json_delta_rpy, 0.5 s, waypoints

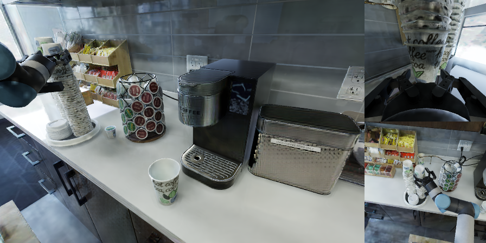R 464 270 379, 68 69 24, -71 70 -1, 85. Camera 169 -544 457, 71 52 -48, 58 -81 -3

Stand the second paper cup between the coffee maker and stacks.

{"arm": {"position": {"x": 15.2, "y": 14.8, "z": 3.0}, "rotation": {"roll": 0.0, "pitch": 0.2, "yaw": 0.0}}}
